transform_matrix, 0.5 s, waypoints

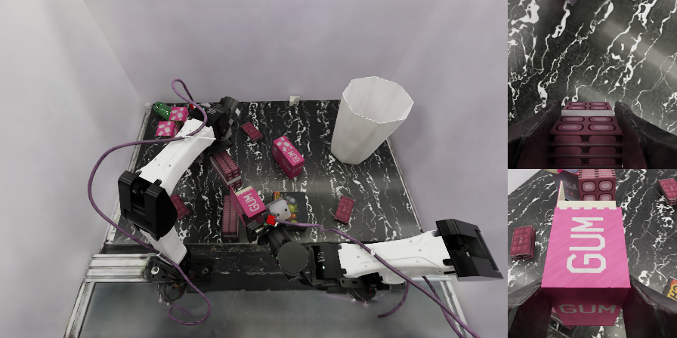R 126 66 242, 84 53 -7, 53 -85 -9, 54. L 363 211 194, 45 36 -81, 56 -83 -6, 48. Camera -103 45 850, 51 4 -86, 3 -100 -2
right matrix: 0.104 0.527 0.844 0.126 -0.041 -0.845 0.533 0.066 0.994 -0.090 -0.066 0.242; gripper: 0.054
left matrix: 0.694 0.559 0.454 0.363 0.430 -0.828 0.361 0.211 0.578 -0.056 -0.814 0.194; gripper: 0.048

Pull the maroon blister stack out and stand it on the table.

right matrix: 0.110 0.519 0.848 0.127 0.058 -0.855 0.516 0.059 0.992 -0.007 -0.124 0.211; gripper: 0.014
left matrix: 0.688 0.549 0.474 0.364 0.442 -0.835 0.326 0.203 0.575 -0.015 -0.818 0.202; gripper: 0.004
